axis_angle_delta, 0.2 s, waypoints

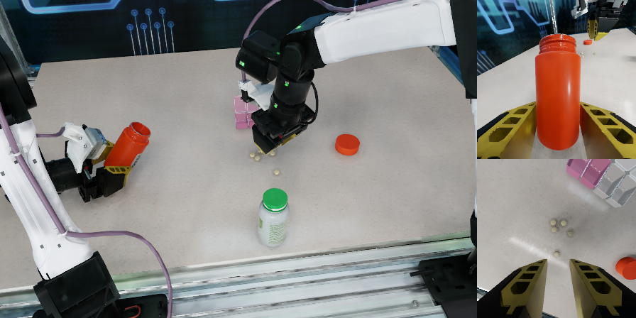R 290 -16 70, 19 9 -98, 50 -86 2, 30. L 305 285 53, 47 -85 -25, -88 -44 -17, 52. Camera -294 136 620, 71 -9 -70, -14 -99 -1

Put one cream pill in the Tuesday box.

right position: -1.2 -0.4 -3.7; rotation: -0.40 0.92 -0.01 8.9; gripper: 3.1
left gripper: 3.6
